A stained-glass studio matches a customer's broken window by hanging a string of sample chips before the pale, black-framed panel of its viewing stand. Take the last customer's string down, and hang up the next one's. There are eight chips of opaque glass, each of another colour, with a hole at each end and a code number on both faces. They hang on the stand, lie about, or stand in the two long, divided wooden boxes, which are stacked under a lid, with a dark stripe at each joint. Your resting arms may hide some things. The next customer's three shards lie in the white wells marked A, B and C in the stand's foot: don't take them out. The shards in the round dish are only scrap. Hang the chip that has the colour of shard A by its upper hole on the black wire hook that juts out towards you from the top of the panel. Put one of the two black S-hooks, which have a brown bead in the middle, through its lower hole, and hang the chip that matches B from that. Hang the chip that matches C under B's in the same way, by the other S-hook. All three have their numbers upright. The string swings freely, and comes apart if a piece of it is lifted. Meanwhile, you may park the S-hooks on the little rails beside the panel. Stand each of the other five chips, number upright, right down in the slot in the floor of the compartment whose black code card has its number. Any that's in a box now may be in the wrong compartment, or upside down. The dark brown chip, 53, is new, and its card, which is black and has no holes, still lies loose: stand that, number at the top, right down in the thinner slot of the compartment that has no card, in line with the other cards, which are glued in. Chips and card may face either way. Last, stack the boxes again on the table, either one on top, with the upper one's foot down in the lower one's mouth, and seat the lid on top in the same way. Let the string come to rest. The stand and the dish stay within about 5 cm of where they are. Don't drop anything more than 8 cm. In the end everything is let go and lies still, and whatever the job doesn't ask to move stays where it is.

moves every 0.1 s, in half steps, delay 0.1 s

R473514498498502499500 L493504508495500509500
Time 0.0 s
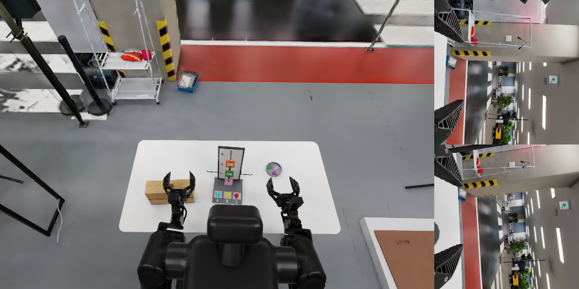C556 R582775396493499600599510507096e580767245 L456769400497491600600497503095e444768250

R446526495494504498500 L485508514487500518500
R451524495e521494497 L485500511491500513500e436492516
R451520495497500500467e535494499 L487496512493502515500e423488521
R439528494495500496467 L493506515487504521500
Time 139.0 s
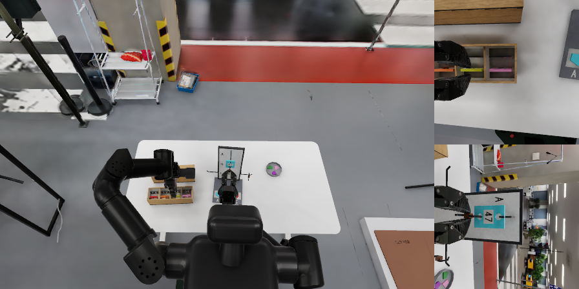C556 R518767394508519598600500492010e583772287 L445812379501599488505488401012e412685340

R502502515e509496521 L502518504
R502502515 L502512501499500502488
R501506514 L503506497499500502488
R499508513 L503502500500500500493
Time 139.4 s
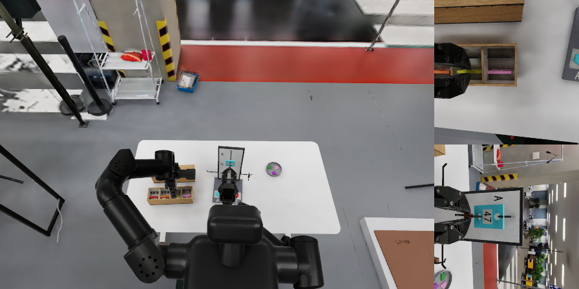C556 R518768397508519598600499492010e584772289 L445814379500599488506488401005e413687341

R502506513
R502506510 L505486504
R502508510e509496514 L508470507
R500508503e511496512 L506458508
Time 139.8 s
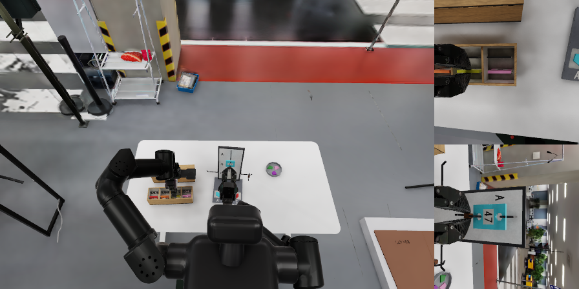C556 R518769399508519598600500492010e584772290 L445810379500599488506488401005e413685340

R500504494 L505456507
R498502490 L502450504
R499502492 L499450502
R500502494 L499464502
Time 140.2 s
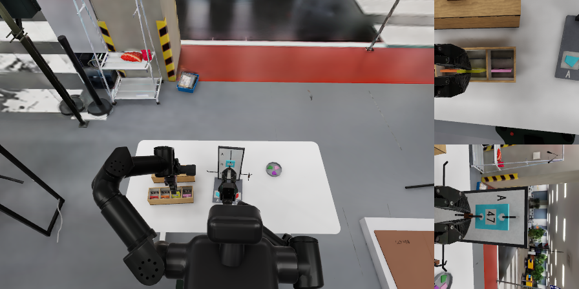C556 R518770398508519598600500492010e585771291 L446801380501599488505488401005e412680338

L498472499
L497474497
L498474499
L497478500
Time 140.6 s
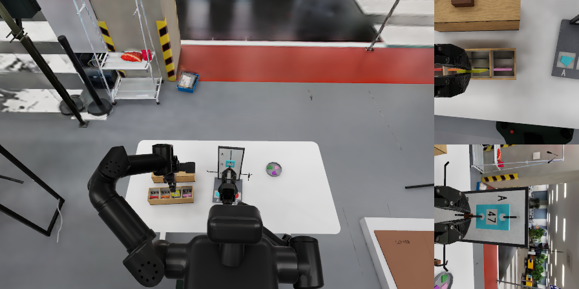C556 R518770398508519598600500492010e585772290 L446796380501599488505488401005e411677336

L498482499
L497484497
L497484497
L498484499
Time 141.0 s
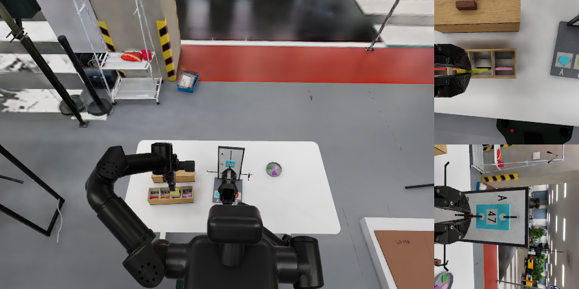C556 R518770398508519598600500492010e585771290 L446794379501599488505488401005e410675335

Re506496508 L498490499
Re506496508 L498496499
hold
hold
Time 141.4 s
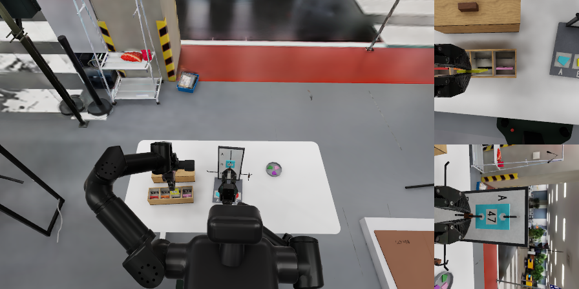C556 R518770397508519598600500492010e586771291 L445792379501599488505488401005e411674335

hold
R500500500500500500514 L524494503502492501496
R500500500500500500511 L552488508504486501496
R500500500500500500509 L572484515507484501496
L575484515509482502496
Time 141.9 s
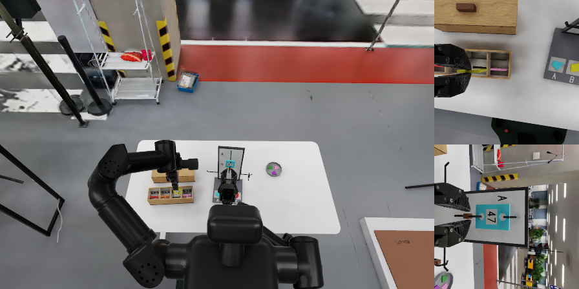C556 R518770398508519598600500492019e586771291 L455790380501600491517491402005e415674338

L566486512507484501496
R501498487 L569486512507486501496
R498494475 L570486514507482501496
R497494470 L569486512507486501496
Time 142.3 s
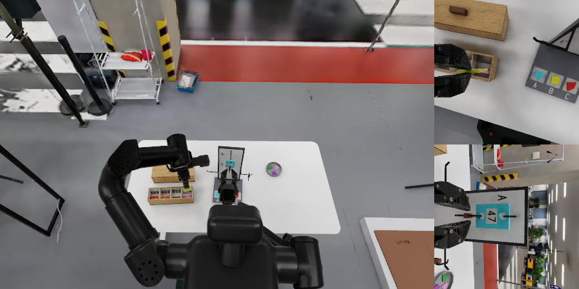C556 R518769395508519598600500492019e587771290 L468788382500600496530496405005e423674343

R496494462 L562486514507486501496
R495494454 L565486511507484501496
R470512461500490500540 L542490510504490501496
R451528474500482500540e500504476 L516496506
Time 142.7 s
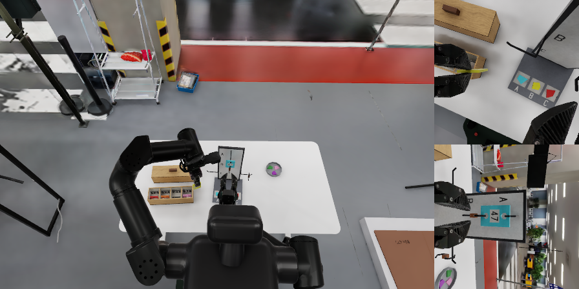C556 R516768388506518598600500494027e587772287 L478785384500600500537500407005e429674346

R443540480500480500534e500502482
R439544479499478502516
R445538481498480499506
R448536484501482498500
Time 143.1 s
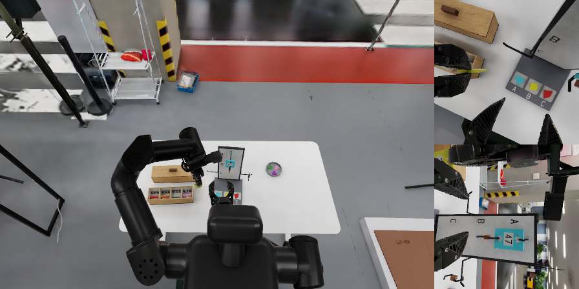C556 R504776385491519598600500509061e588772285 L478785384499600500538500407005e431674347

R441536483503478500500
R445536484500480500500
R449532485500482500500
R451528486501482498500
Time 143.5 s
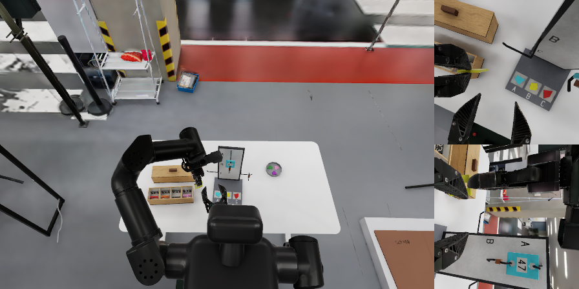C556 R492784381476518596597500524061e588772286 L478785384499600500538500407005e431674347

R455528487501484498500
R464520490500488500500
R478510494500494500500
R483508496500494500500
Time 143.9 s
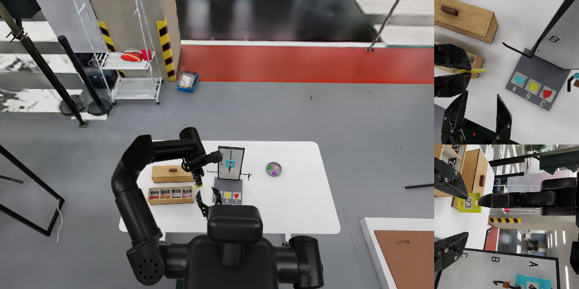C556 R486788379469518594595500531061e587772287 L478785384499600500538500407005e431674347

R480508496500492500500
R481510494500494500500
R484508497502494501500
R484506497
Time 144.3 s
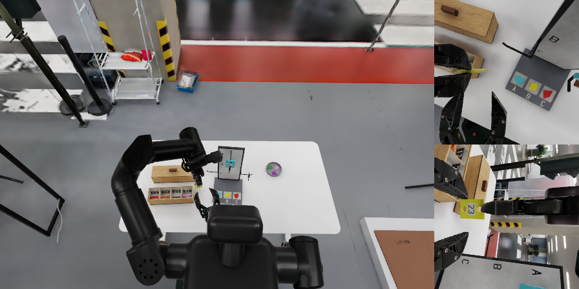C556 R483789378466518592594500535061e586772287 L478785384499600500538500407005e431674347

R487506497501496498500
R484506494500494500500
R487504497
R493502499
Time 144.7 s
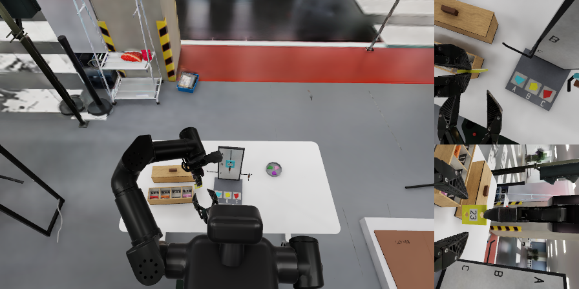C556 R481791378463517591593500537061e586772288 L478785384499600500538500407005e431674347

R496500499e501498511
Re502498510
hold
hold
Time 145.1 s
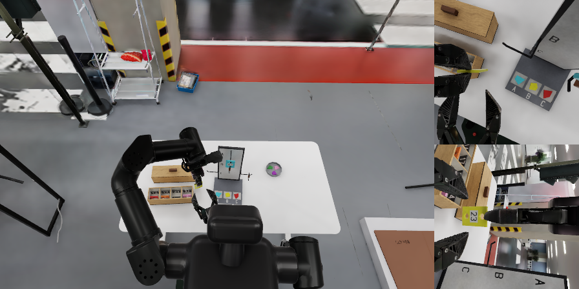C556 R481791378463517591593500538061e585772289 L478785384499600500538500407005e431674347

hold
R489506525505500504500
R479510551511500509500
R481510558508500507500
R486510549
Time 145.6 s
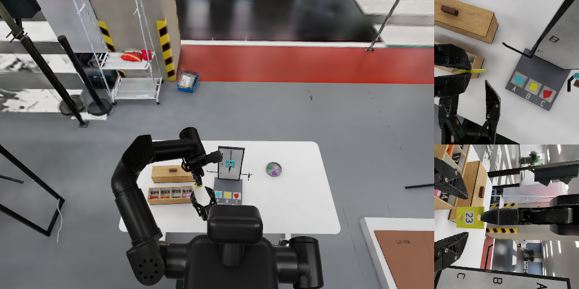C556 R477793386462512592592502538061e582772292 L478785384499600500538500407005e431674347

R493502529502500501460
R498498511502500501460
R499500502500500500460
R499498502500500500460
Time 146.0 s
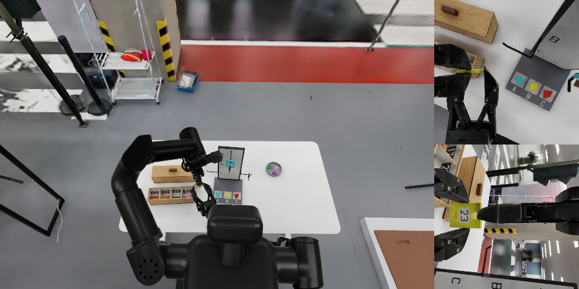C556 R477793388462511592592503538044e580772293 L478785384499600500538500407005e431674347

R499498502500500500460
R499498502500500500460
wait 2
L501500498500500500516
L501500498500500500516
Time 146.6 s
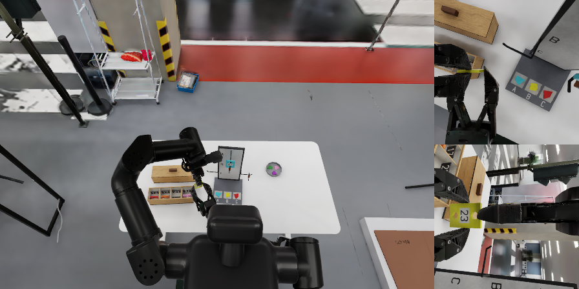C556 R476793388462511592592502538044e580772294 L478785384499600500538500407010e431674347

L501500498498500499514
L499500502500500500506
hold
hold
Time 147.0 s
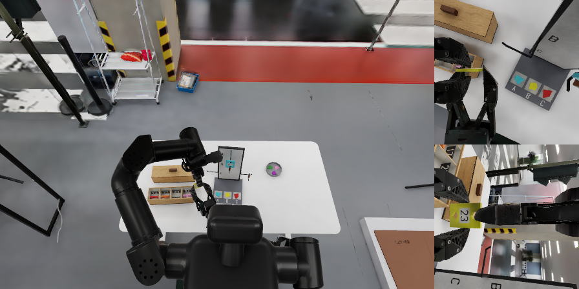C556 R476793388462511592592503538044e579772294 L478785384500600500538500407019e431674347

hold
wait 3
L500486500
L500472500
R530492502500510500490 L486470501501502498500
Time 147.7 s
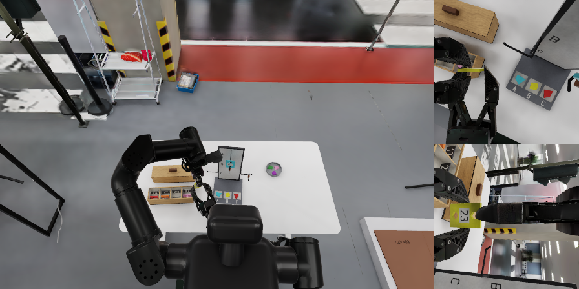C556 R476793388462511592592503538044e580772293 L477783384499600499538500407019e430674346

R560484504498520499490 L470478498500506497500
R554486502498518499490e521496497 L471488496
R551486502497516500490e523496498 L463506494497506500493
R560482504497518497490 L449520495497508500493
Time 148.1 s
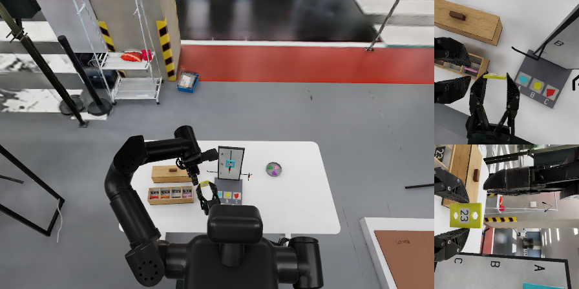C556 R487790389474513596596502526044e583772292 L472781384500600499534499406018e424672343

R570478505497522497490 L437528490497508500494
R550486501498516499490 L457520489497506500500
R550488501497516500490 L457520489496506499500
R564486503496520499490 L449522495497508497500
